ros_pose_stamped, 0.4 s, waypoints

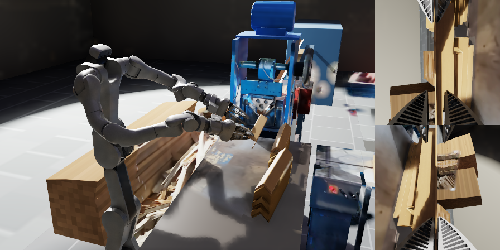R 547 -22 192, 76 57 -32, 39 0 92, 4. L 491 128 214, 91 0 -41, -41 0 -91, 26. Base. Camera 790 -1663 840, -31 89 -34, 95 33 0
right_pose: {position: {x: 0.5466, y: -0.0224, z: 0.1923}, orientation: {x: 0.448, y: 0.678, z: 0.549, w: 0.195}}
right_gripper: {position: 0.0037}
left_pose: {position: {x: 0.4911, y: 0.1277, z: 0.2136}, orientation: {x: -0.592, y: 0.594, z: -0.386, w: 0.385}}
left_gripper: {position: 0.0255}
base: {forward: 0.0000, left: 0.0000, turn_left: 0.000}

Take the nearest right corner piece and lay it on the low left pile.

right_pose: {position: {x: 0.5467, y: -0.0226, z: 0.1927}, orientation: {x: 0.448, y: 0.678, z: 0.549, w: 0.195}}
right_gripper: {position: 0.0000}
left_pose: {position: {x: 0.5362, y: 0.1302, z: 0.2026}, orientation: {x: -0.593, y: 0.591, z: -0.390, w: 0.384}}
left_gripper: {position: 0.0264}
base: {forward: -0.0001, left: 0.0000, turn_left: 0.001}
